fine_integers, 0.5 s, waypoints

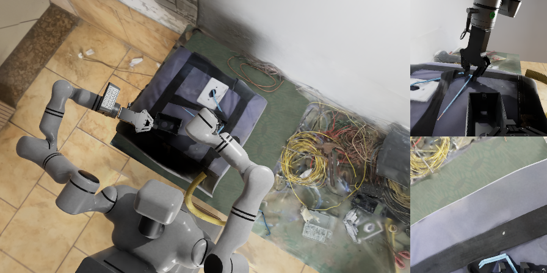R 381 -4 381, 21 -1 -98, -85 49 -19, 24. L 287 189 416, 15 -88 -45, -98 -17 1, 1. Camera 124 -112 1520, 19 11 -98, 46 -89 -1
38121,-422,38051,-14934,25560,-1695,2441,28651,18871,41639,17020,-14216,10423,146

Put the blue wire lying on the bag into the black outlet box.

38119,-436,37726,-14974,25550,-1706,2432,28652,18870,41643,17021,-14232,10416,0
